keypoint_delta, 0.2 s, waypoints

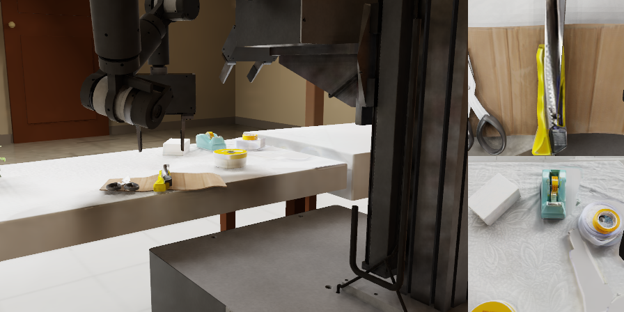R 10 37 1354, -40 73 56, 82 0 58, 86. L -165 181 1075, -1 100 6, 99 0 12, 86. Camera 265, 0 19 98, 100 0 0

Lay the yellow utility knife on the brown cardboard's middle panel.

R500500500504500502496500497 L490451511504498513495498512
